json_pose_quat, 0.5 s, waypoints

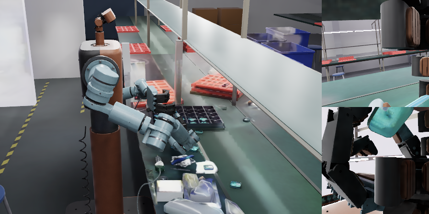R 344 -43 177, 2 22 98, 46 -87 18, 49, tips -72 -71 110, -82 -127 117, -61 -144 115, -14 -82 62, 5 -92 54. L 346 -42 214, 98 14 -11, 16 -95 25, 33, tips -68 78 103, -77 128 113, -49 126 108, -12 83 61, 8 92 54. Camera 40 -1768 853, 13 93 -34, 99 -14 0
{"right": {"position": [0.344, -0.043, 0.177], "rotation": [0.235, -0.036, -0.104, -0.966], "gripper": 0.049, "thumb": [-0.072, -0.071, 0.110], "index": [-0.082, -0.127, 0.117], "middle": [-0.061, -0.144, 0.115], "ring": [-0.014, -0.082, 0.062], "little": [0.005, -0.092, 0.054]}, "left": {"position": [0.346, -0.042, 0.214], "rotation": [0.038, 0.729, 0.145, 0.668], "gripper": 0.033, "thumb": [-0.068, 0.078, 0.103], "index": [-0.077, 0.128, 0.113], "middle": [-0.049, 0.126, 0.108], "ring": [-0.012, 0.083, 0.061], "little": [0.008, 0.092, 0.054]}}

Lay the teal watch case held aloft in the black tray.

{"right": {"position": [0.348, -0.059, 0.179], "rotation": [0.233, -0.040, -0.102, -0.966], "gripper": 0.052, "index": [-0.081, -0.127, 0.117], "ring": [-0.014, -0.081, 0.062]}, "left": {"position": [0.344, -0.037, 0.237], "rotation": [0.037, 0.727, 0.144, 0.670], "gripper": 0.031, "thumb": [-0.069, 0.078, 0.103]}}
